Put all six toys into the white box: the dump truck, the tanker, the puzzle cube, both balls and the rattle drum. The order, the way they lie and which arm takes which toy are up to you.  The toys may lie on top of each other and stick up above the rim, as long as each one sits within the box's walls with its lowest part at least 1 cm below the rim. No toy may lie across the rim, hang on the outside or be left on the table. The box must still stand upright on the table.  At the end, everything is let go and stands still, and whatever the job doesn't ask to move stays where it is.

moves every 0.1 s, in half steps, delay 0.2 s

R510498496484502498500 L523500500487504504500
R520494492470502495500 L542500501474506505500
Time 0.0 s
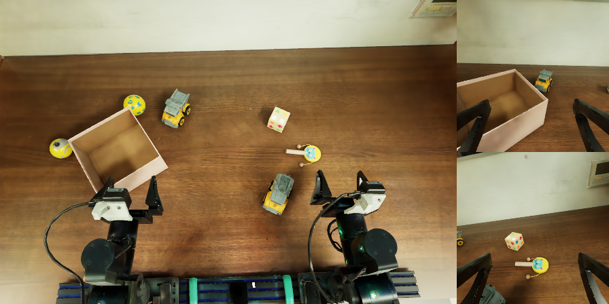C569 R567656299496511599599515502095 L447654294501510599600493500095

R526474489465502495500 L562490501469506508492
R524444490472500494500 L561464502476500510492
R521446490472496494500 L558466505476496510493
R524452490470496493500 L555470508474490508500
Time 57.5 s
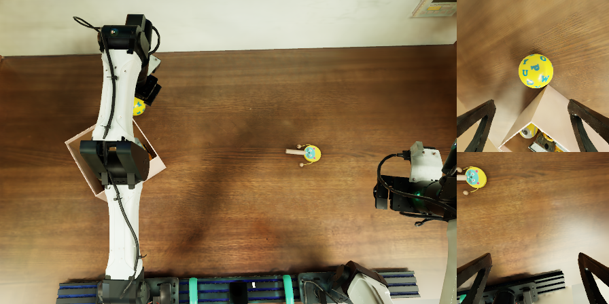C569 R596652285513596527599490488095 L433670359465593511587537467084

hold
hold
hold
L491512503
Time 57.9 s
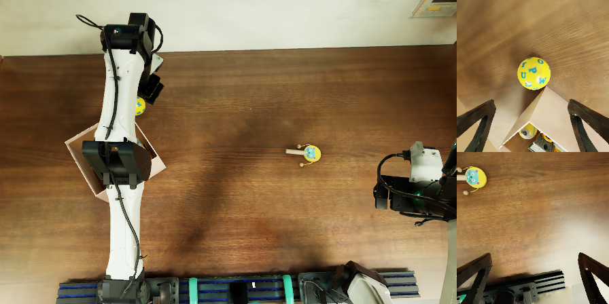C569 R596652285513596527599490488095 L435669360465593513586537466084

L491512503
L491510503
L491502503
L491498503
L491498503
L491498503
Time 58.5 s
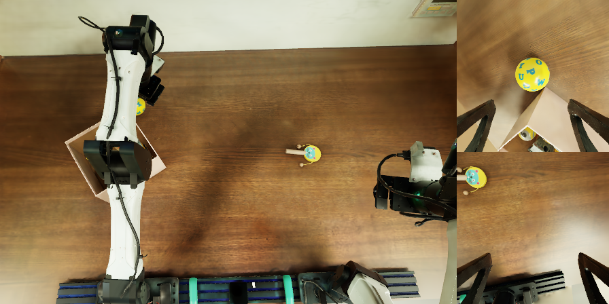C569 R596652285513596527599490488095 L435671360465593512586537465084

L493498501
hold
hold
hold
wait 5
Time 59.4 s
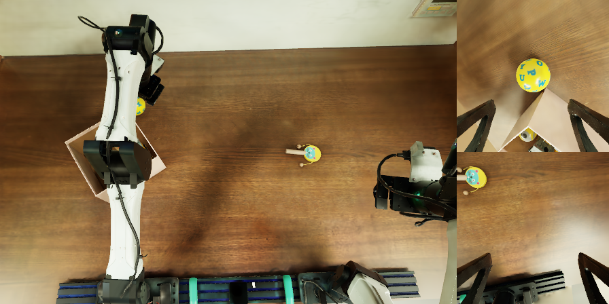C569 R596652285513596527599490488095 L435671360465593512586537465084

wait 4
L499506501499502499500
L499508499503504500500
L497518494504508499500
L492538497506508500500
L485538479497506500500
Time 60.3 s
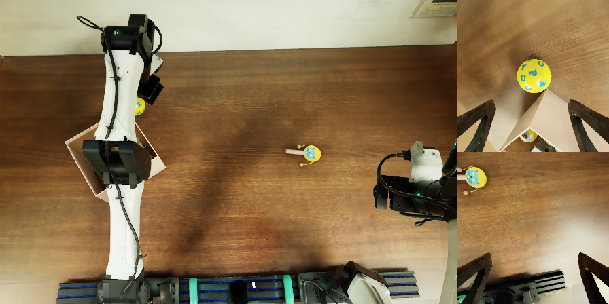C569 R596652285513596527599490488095 L434672362466593514586537465084

L480532486
L479542496
L486530491
L492516491497502500500
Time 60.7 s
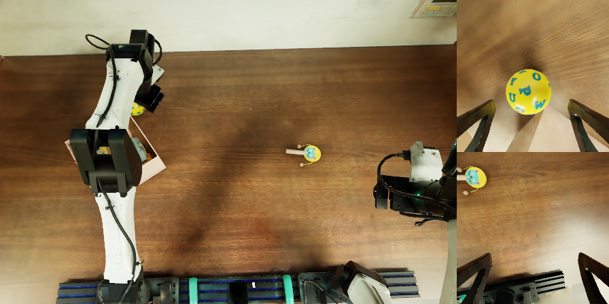C569 R596652285513596527599490488095 L432684362466593515585537463084

L492504500
L491508503
L489516500
L492516494
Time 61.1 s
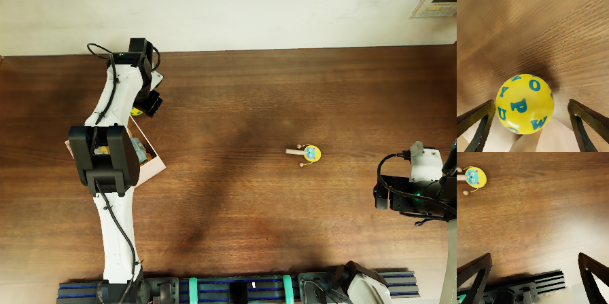C569 R596652285513596527599490488095 L430689362466593515585537463084

L494512491
L499510493494500497460
L501510493494500497460
L501510493496500499460
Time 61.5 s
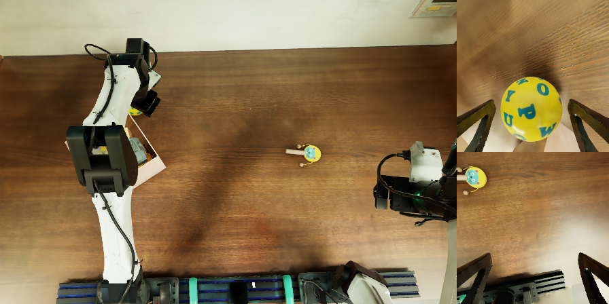C569 R596652285513596527599490488095 L428690363466593516585538463073

L501508496496500499460
L501510493494500500460
L501508496497500500460
L508490500
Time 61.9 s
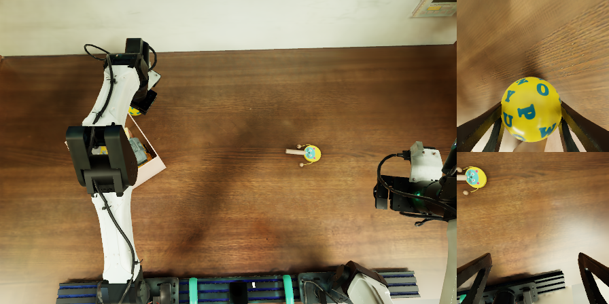C569 R596652285513596527599490488095 L428690362466593515585537463055

L516472502
L527450507
L534432515508500500490
L542426512513500502490
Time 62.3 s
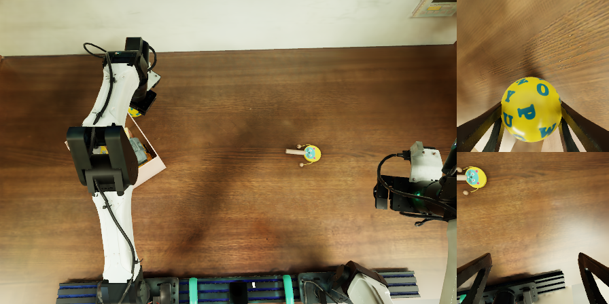C569 R596652285513596527599490488095 L428688361466593512585535462055

L547426508514500500490
L535404499518500502490
L521374502525498503490
L499362482534486495490
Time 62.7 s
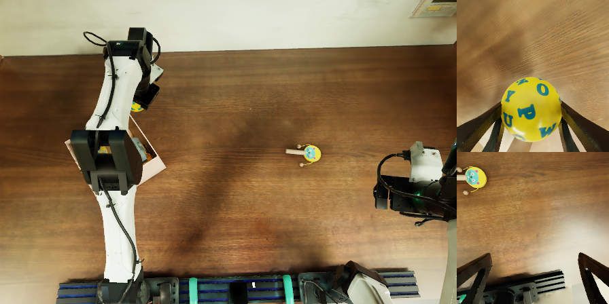C569 R596652285513596527599490488095 L432681361467593513585535461055

L483362469540474486490
L478374452531466478490
L474396445519462473490
L473436432506460469490
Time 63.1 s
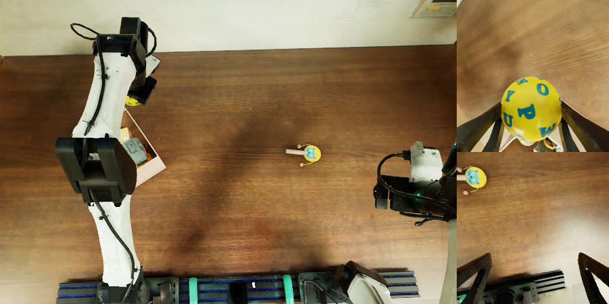C569 R596652285513596527599490488095 L433667358469593521588536470055

L480458430503460469490
L483464425502460467490
L483466419499460467490
L492468443503470477490
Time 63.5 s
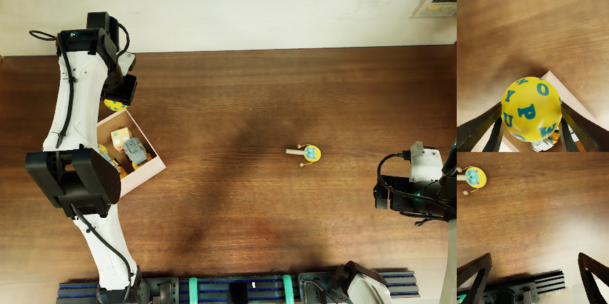C569 R596652285513596527599490488095 L426660348478596516596524488055

L494476450500472480490
L495482449497474483490
L496484448497476483490
L496478459500480489490
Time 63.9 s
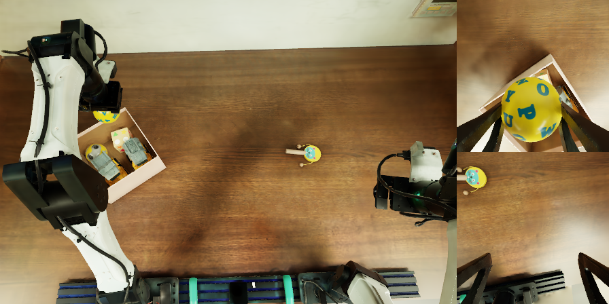C569 R596652285513596527599490488095 L422660339488599508599512504055

L496476465500482489490
L499478470500484492490
L498482472500484492490
L497484475500486492490
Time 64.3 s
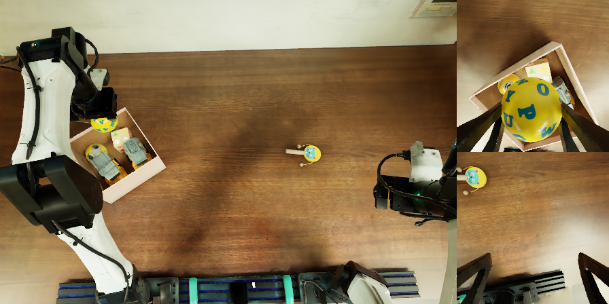C569 R596652285513596527599490488095 L421661334494600503599506513055

L497484475499486493490
L499486476499486493490
L497488477499488493490
L499488482500490494490
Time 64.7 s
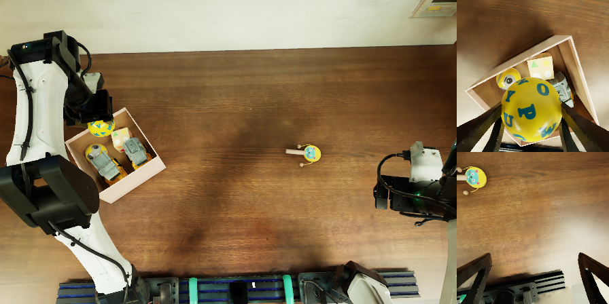C569 R596652285513596527599490488095 L419661331498600500598502519055

L502488484500492497490
L506490489
L507488490
L507488490
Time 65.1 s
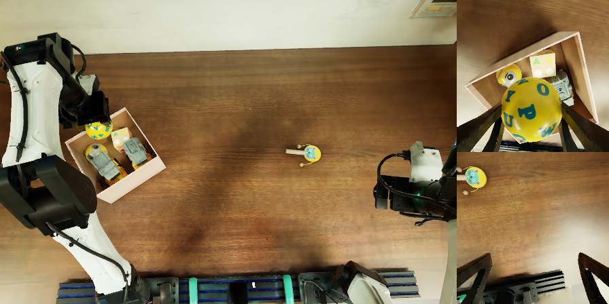C569 R596652285513596527599490488095 L418661329500600498597500522055

L507488490
L506488492
L504486493
L503486497
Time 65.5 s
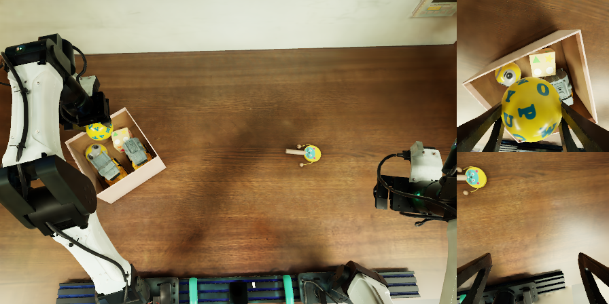C569 R596652285513596527599490488095 L419662329501600497597500524055

L501488499
hold
hold
hold
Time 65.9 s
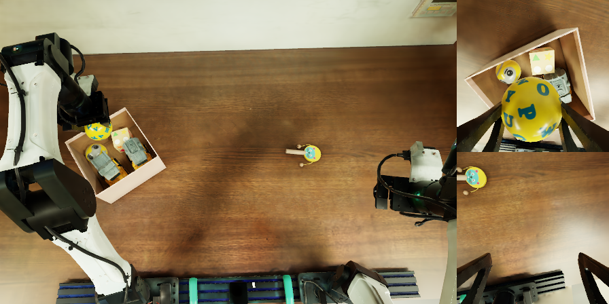C569 R596652285513596527599490488095 L419660328501600499597500524055

hold
L483504497510492507490
L466508491520482514490
L469514491517484512490
L476520490508488509490
L484540498501494507490
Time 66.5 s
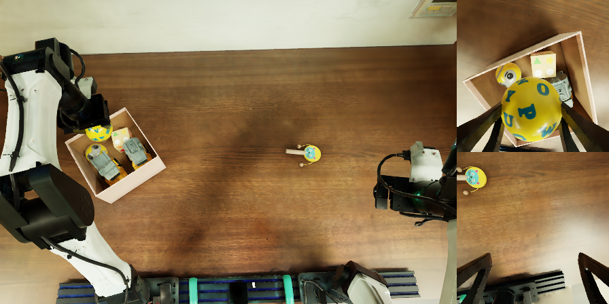C569 R596652285513596527599490488095 L417661327498600507596500529055

L490556498497498506490
L486568503
L481578510
L483564508
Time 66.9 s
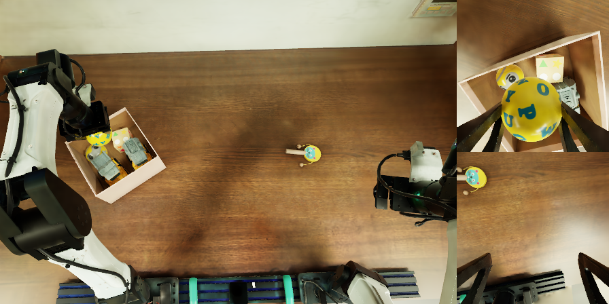C569 R596652285513596527599490488095 L417667327497600508595500531055

L483552503494498503490
L484546501491498503490
L484542501491500503520
L486540500491500503519
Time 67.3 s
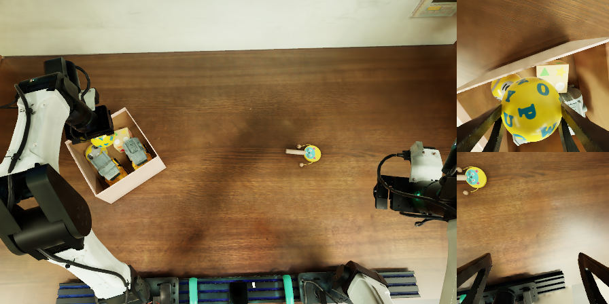C569 R596652285513596527599490488095 L416673328496599510595500531055

L486536500493500504516
L487534498491500503500
L487534498491500503500
L487532498491500503500
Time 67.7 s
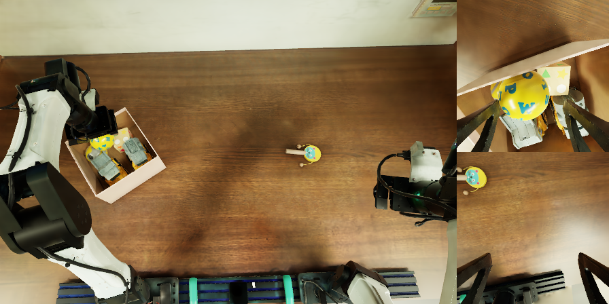C569 R596652285513596527599490488095 L416674328496599510595500531073

L487502504494500503500
L491466508
L518424516503510500500
L542398523507518499500
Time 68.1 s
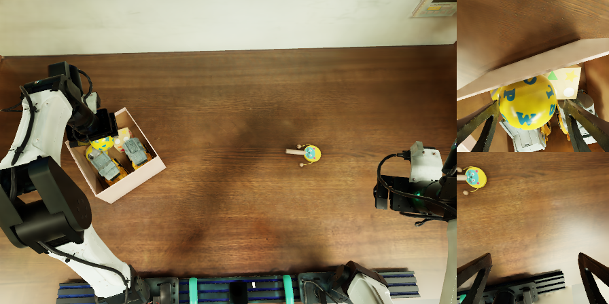C569 R596652285513596527599490488095 L415677327496600505595502532073

L563410519507524496500
L585424521510530493500
L593446512511532492500
L596450507513532490500
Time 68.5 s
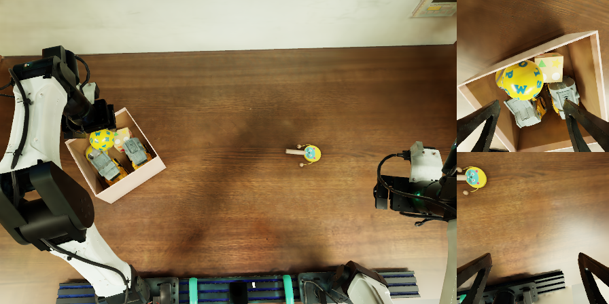C569 R596652285513596527599490488095 L421665328497600503597502524073

L599454498513532490500
L602462490511532489500
L603472486507532487500
L602476490507532487500
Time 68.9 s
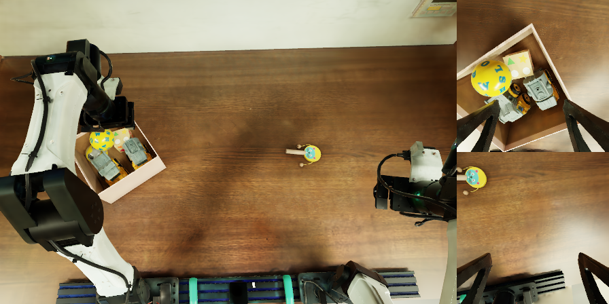C569 R596652285513596527599490488095 L432663329500600505599499511073

L602476496510532487500
L602472498511530486500
L602470498511530486500
L603472497511530486500
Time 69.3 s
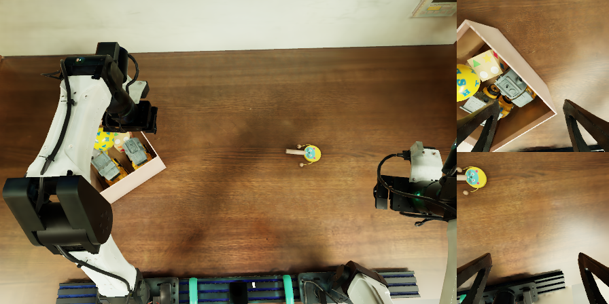C569 R596652285513596527599490488095 L447663327505600504600495495073

L602474496511530486500
L602474493511532486500
L602478490511532486500
L602480490511532486500
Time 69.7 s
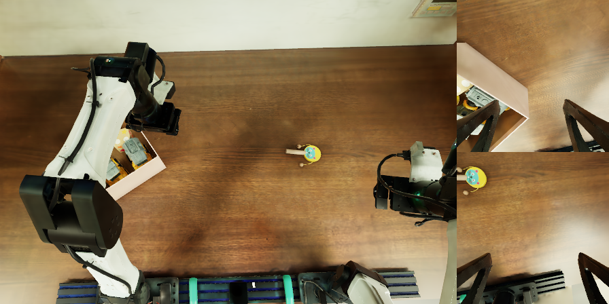C569 R596652285513596527599490488095 L461663328510599505598491481073

L602486487511530486500
L601490488510530485500
L601492486510530485500
L601492488510530485500
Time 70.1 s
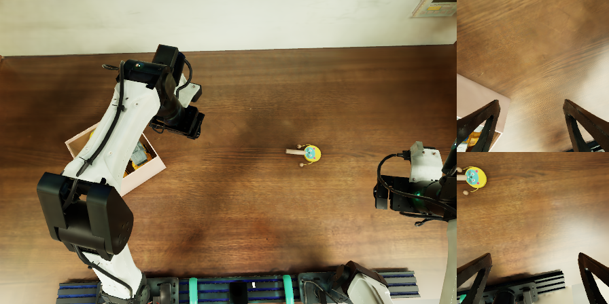C569 R596652285513596527599490488095 L477664328516598508593488464073

L601492488509532486500
L602490490507532487500
L603490494507532487500
L607490501507532487500
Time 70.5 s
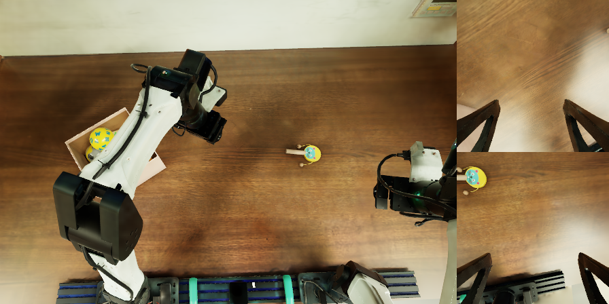C569 R596652285513596527599490488095 L489664327521597510587486452073

L609488503510532485500
L609490500511530486500
L608494496511530486500
L606496494511532486500
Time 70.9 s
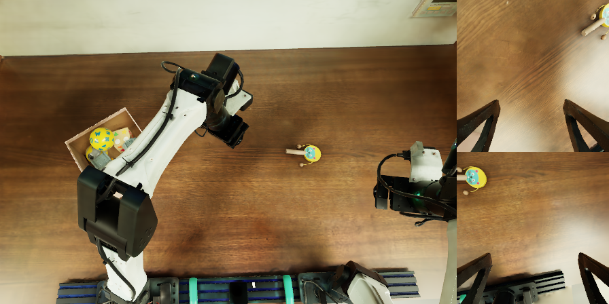C569 R596652285513596527599490488095 L503666326525596510578485440073

L605496493511532486500
L603496494511532486500
L605496493511532486500
L606498491511532486500
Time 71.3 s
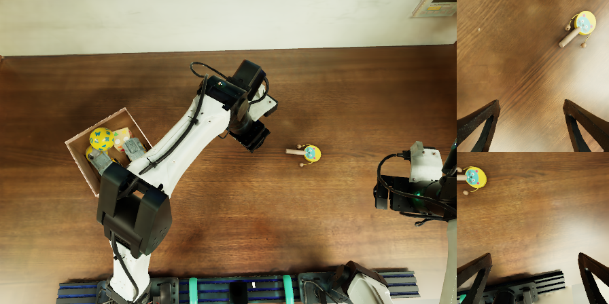C569 R596652285513596527599490488095 L517668326530595511569486429073

L606500491511532486500
L606500489511532486500
L606500489511532486500
L605500487513532487500
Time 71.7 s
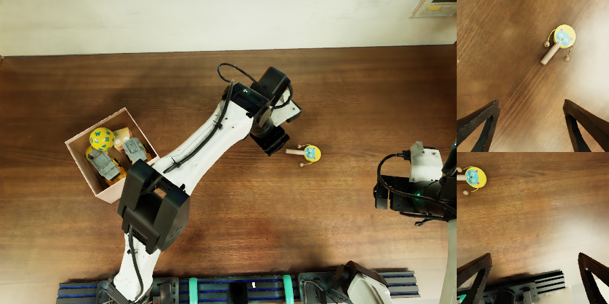C569 R596652285513596527599490488095 L531671326536593512558488419073

L605500487513532487500
L599502487513530487500
L576496490510524487500
L567496488509522489500
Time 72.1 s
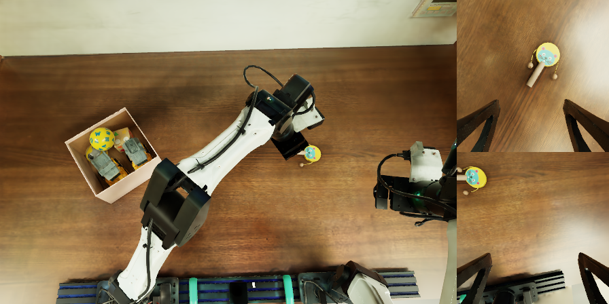C569 R596652285513596527599490488095 L545674325540591512546492411073

L562494489509520489500
L565492489509520489500
L561494485506518492500
L550492485506516492500
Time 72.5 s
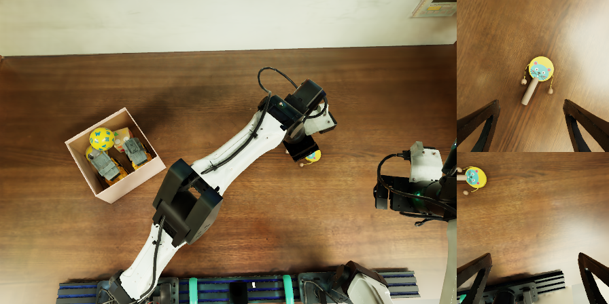C569 R596652285513596527599490488095 L552676325543589513538495408073

L541494488506516492500
L535496491506516492500
L534502489504516493500
L534506486503516492500
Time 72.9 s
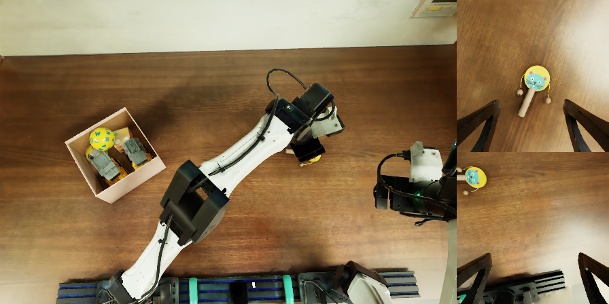C569 R596652285513596527599490488095 L557677325545588514534497406073

L536506485503518492500
L533506482501516493500
L527508479500514494500
L524506479499512496500
